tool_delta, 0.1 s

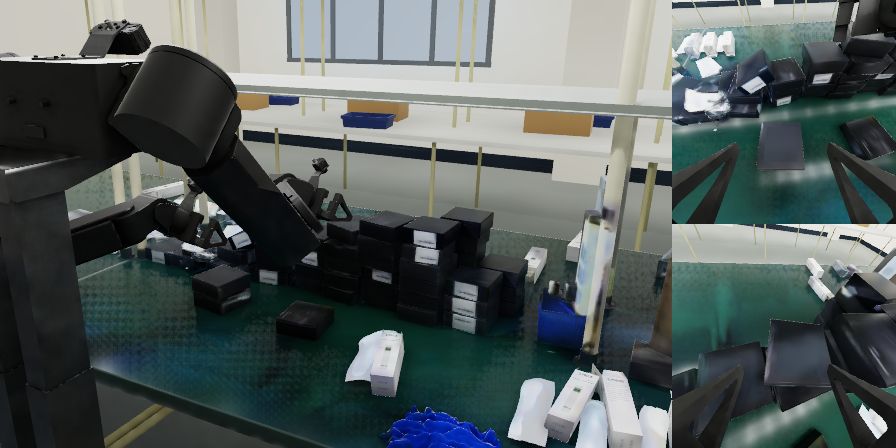R -5 421 1363, 69 55 47, 64 -17 -75, 98. L -293 445 1282, 51 57 65, 79 0 -62, 99. Camera 627, 0 31 95, 100 0 0

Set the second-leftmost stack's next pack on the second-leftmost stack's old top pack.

R487509509498497499501 L500500500500500500501
